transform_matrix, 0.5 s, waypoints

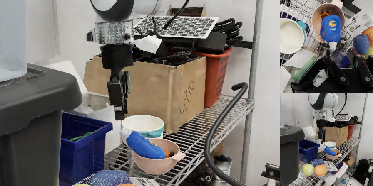R 694 -19 152, -10 1 -99, -52 85 6, 48. Camera 179 578 451, 58 -76 -30, -79 -61 0
matrix: -0.849 -0.518 -0.101 0.694 -0.522 0.853 0.012 -0.019 0.080 0.063 -0.995 0.152; gripper: 0.048

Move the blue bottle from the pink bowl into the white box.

matrix: -0.841 -0.534 -0.085 0.703 -0.535 0.845 -0.003 -0.025 0.073 0.043 -0.996 0.154
